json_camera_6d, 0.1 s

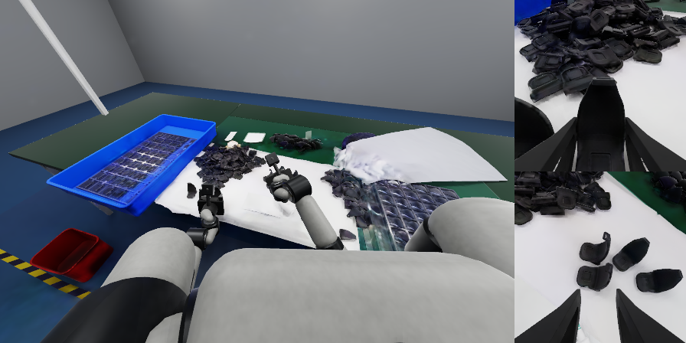R 77 28 651, -12 -9 99, 92 -40 7, 32. L -184 111 688, 2 -40 92, 100 3 -1, 42. Base. Camera 595, 0 -71 -70
{"right": {"position": [0.077, 0.028, 0.651], "rotation": [-0.385, -0.913, -0.132, 0.915, -0.396, 0.072], "gripper": 0.032}, "left": {"position": [-0.184, 0.111, 0.688], "rotation": [0.022, -0.915, -0.403, 1.000, 0.028, -0.010], "gripper": 0.042}, "base": [0.000, 0.000, 0.000]}

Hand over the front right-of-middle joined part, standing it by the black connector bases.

{"right": {"position": [0.085, 0.027, 0.655], "rotation": [-0.358, -0.926, -0.120, 0.932, -0.362, 0.016], "gripper": 0.033}, "left": {"position": [-0.186, 0.117, 0.692], "rotation": [0.022, -0.916, -0.400, 1.000, 0.027, -0.008], "gripper": 0.000}, "base": [0.000, 0.000, 0.000]}
